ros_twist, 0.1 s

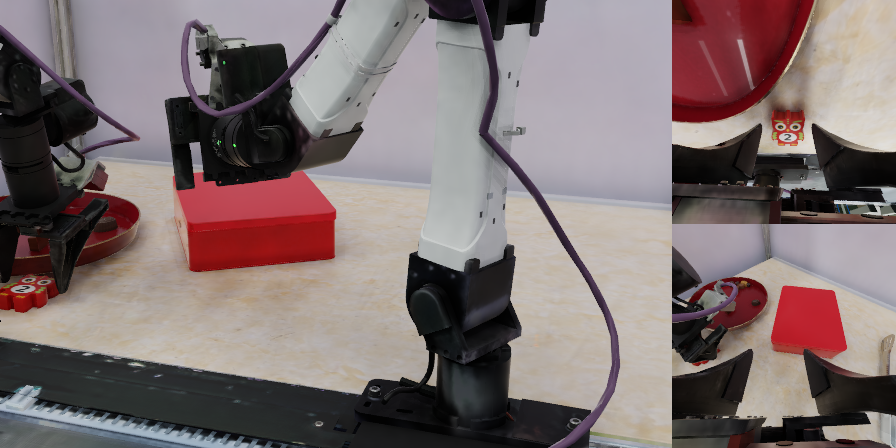R 250 46 157, 75 63 -20, 65 -76 1, 80. L 166 257 25, 20 0 -98, -3 -100 -1, 79. Camera -683 -397 435, 90 28 -32, 30 -95 0

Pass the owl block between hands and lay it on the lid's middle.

right_twist: {linear: {x: 0.000, y: 0.000, z: 0.000}, angular: {x: 0.00, y: 0.00, z: 0.00}}
right_gripper: {position: 0.080}
left_twist: {linear: {x: 0.000, y: 0.000, z: 0.000}, angular: {x: 0.00, y: 0.00, z: 0.00}}
left_gripper: {position: 0.080}
